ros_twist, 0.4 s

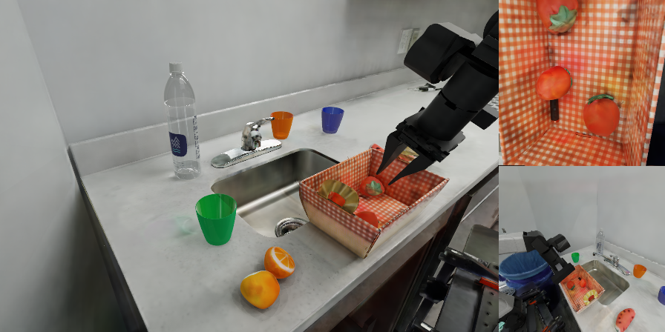R 282 32 160, 36 -3 -93, -93 -3 -36, 23. Camera 87 469 418, 69 -51 -50, -59 -81 1

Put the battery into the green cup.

twist: {linear: {x: 0.047, y: 0.019, z: 0.002}, angular: {x: -0.04, y: -0.05, z: -0.02}}
gripper: {position: 0.023}
